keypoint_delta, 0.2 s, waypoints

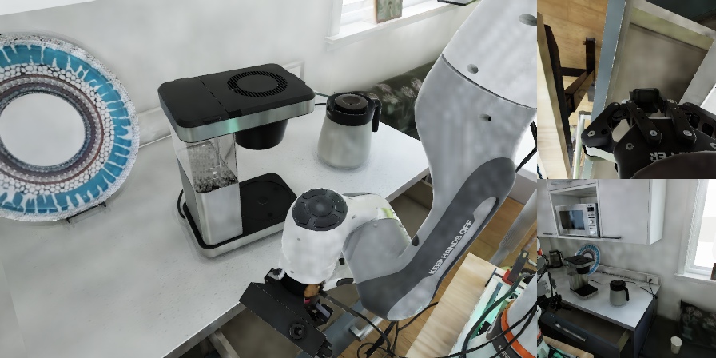R 48 658 359, -6 99 12, -80 -12 58, 43. Camera 810, 0 64 76, 100 0 0

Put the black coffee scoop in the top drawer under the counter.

R490530497466495518526505463
